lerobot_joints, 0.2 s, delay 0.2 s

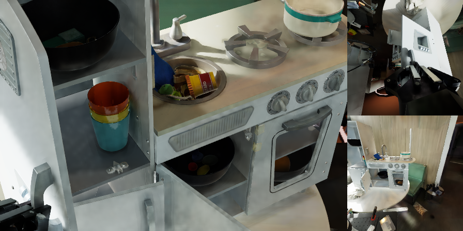R joints -62 -57 86 -78 1 80 86, 401 395 157, 42 -72 -55, 87 49 1, 16. Camera -43 503 670, 63 -43 -65, -57 -82 0
{"j1.pos": -61.9, "j2.pos": -57.3, "j3.pos": 86.0, "j4.pos": -78.2, "j5.pos": 1.0, "j6.pos": 80.4, "j7.pos": 85.9, "grip.pos": 18}

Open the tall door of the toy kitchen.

{"j1.pos": -62.4, "j2.pos": -56.9, "j3.pos": 86.1, "j4.pos": -76.6, "j5.pos": 2.6, "j6.pos": 80.7, "j7.pos": 84.3, "grip.pos": 0}
